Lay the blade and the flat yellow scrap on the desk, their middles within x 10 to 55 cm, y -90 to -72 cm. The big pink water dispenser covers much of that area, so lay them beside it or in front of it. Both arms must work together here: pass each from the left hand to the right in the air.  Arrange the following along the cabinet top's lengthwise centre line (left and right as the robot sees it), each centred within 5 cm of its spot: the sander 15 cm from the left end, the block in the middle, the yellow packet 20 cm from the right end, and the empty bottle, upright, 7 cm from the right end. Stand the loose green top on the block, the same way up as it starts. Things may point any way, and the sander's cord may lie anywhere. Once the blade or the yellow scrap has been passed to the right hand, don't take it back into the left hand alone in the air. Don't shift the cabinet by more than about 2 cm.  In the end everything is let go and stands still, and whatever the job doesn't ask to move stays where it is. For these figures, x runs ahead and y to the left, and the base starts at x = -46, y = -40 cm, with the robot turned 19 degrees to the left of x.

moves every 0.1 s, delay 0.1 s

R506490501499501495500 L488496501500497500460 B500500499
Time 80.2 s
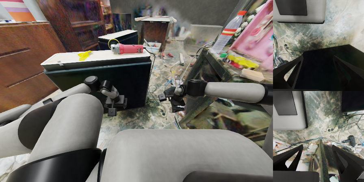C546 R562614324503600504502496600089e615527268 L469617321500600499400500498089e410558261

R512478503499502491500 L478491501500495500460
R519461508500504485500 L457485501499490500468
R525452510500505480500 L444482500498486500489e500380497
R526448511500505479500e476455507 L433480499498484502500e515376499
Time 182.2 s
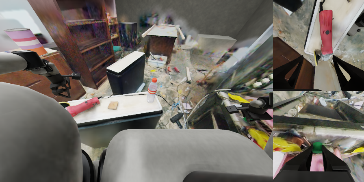C545 R673614302539591487529501596027e615513248 L392593337500600499549499413087e416509256

R448481514501490500500
R440485516501488500500
R439486517501488499500
R436487517500487500500
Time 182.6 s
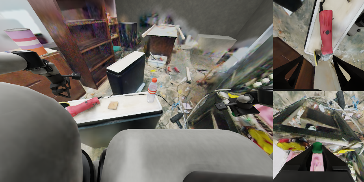C545 R651608308541591494514501599027e613509241 L392593337500600499549499413087e416509256

R436487517500487500500
R437487517501487500500
R435489518501486500500
R433490518500486500500
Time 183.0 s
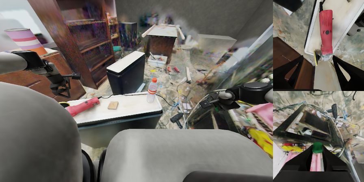C545 R626604314542591502495500600027e612508239 L392593337500600499549499413087e416509256

R433490517500486500500
R432492513500485500500
R432494508500485500500
R431497502500484500500
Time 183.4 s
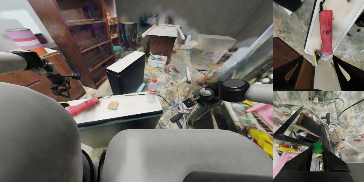C545 R600601320541591510475500597027e612509245 L392593337500600499549499413087e416509256

R431498499500484500500
R431500495499484500500
R431501494500483500500
R430501492500482500500
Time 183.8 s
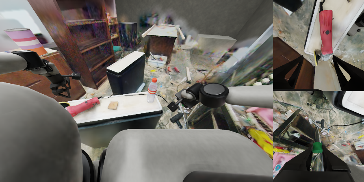C545 R574601319538591519455500589027e610511258 L392593337500600499549499413087e416509256

R429501491499483500500e474499553
R429501493500483500500e465498557
R430500495500482500500
R432501500500483500500
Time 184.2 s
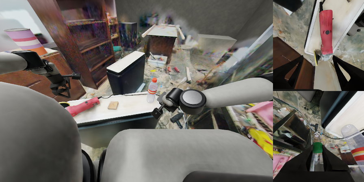C545 R546602316532591527435501576027e601513277 L392593337500600499549499413087e416509256

R433502504500484499500
R432504510500485500500e447506543
R432505511500485500500e446505536
R433503516500485500500
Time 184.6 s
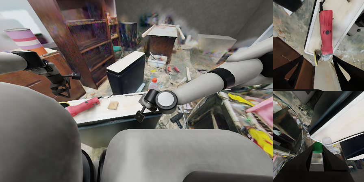C545 R521603319527591533421501561027e584517295 L392593337500600499549499413087e416509256

R432503517500485500500
R435507515499486499500
R435508513498486499500e452510515
R434506513498486500500e452508510
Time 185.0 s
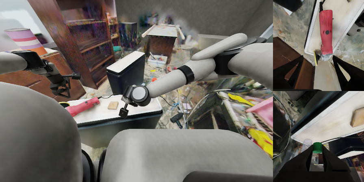C545 R495605328520590539410500544027e566522305 L392593337500600499549499413087e416509256

R434505514499486501500
R440508511499488501500
R446513508499490500500
R455517505499493500500
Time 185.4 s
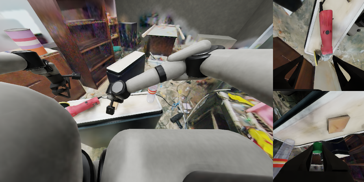C545 R473608336514590541404502529027e549527308 L392593337500600499549499413087e416509256

R460518504500495501500
R468521500
R474522499
R484514496
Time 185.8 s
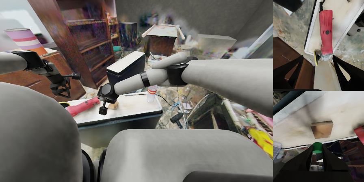C545 R459616339512590542403501525027e537534307 L392593337500600499549499413087e416509256

R491503496
R497499498
R498499499
R498499499
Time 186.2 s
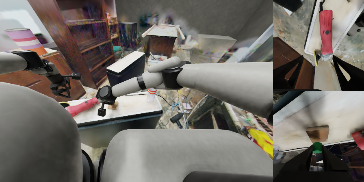C545 R457619338511591541403501524027e534537307 L392593337500600499549499413087e416509256

R498499499
R499499499
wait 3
R500504500
R500507500
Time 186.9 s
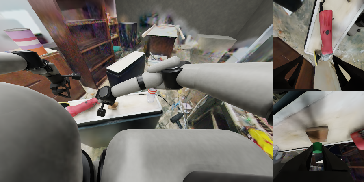C545 R456619338511590541403501524027e534537307 L392593337500600499549499413087e416509256

R500508500499501500500
R500507500
R500504499
R499504499
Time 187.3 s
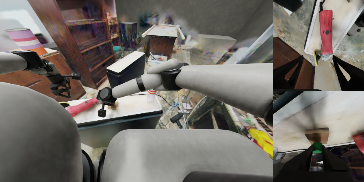C545 R457621338511591541403501524027e533538306 L392593337500600499549499413087e416509256

R499505500
R499506499
R500504499
hold
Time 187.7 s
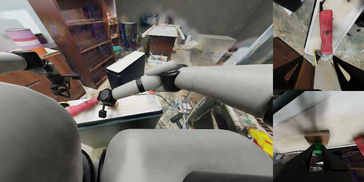C545 R457623338511591541403501524027e533539306 L392593337500600499549499413087e416509256

hold
hold
hold
R500500500500501501528
R500500500500500501528
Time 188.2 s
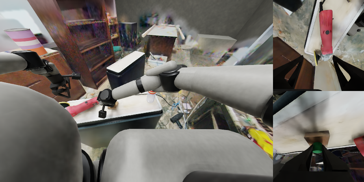C545 R456624338511591541403501524031e533540306 L392593337500600499549499413087e416509256

R500499500500500500519
hold
hold
hold
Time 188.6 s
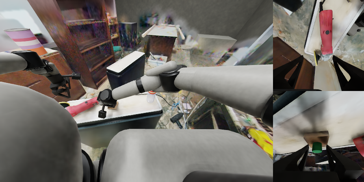C545 R456624338510591541403501524053e533539306 L392593337500600499549499413087e416509256

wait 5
R501488500
R502476499
R511467495
R520467491
R535472486
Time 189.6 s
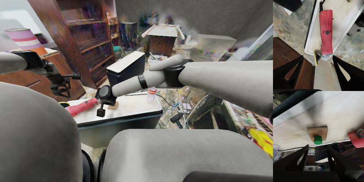C545 R457615336509591541402500522053e537534307 L392593337500600499549499413087e416509256

R544474484
R554479480
R560482480499502498500
R566487481498502497460
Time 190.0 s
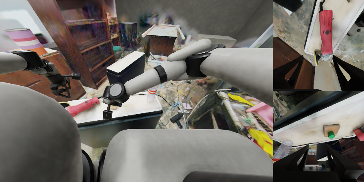C545 R470606328508591541402499522053e550525308 L392593337500600499549499413087e416509256

R567488484498502496460e550467482
R569490489497502496460e551468475
R568490491496502495479
R570492493495502495500
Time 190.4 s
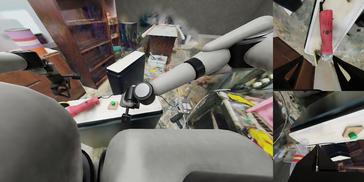C545 R499601319514592537403506522000e572513299 L392593337500600499549499413087e416509256

R570493492495501495500
R570493495495501495500
R569492497495501495500
R568493501495502495500
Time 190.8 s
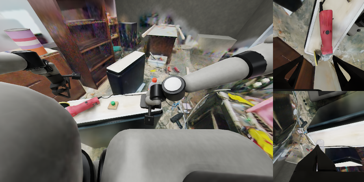C545 R523600316521593530403515521000e589505285 L392593337500600499549499413087e416509256

R568494504496501495500e522483449
R568494508496501494500e515487454
R569492512496501494500
R567493512496501495500
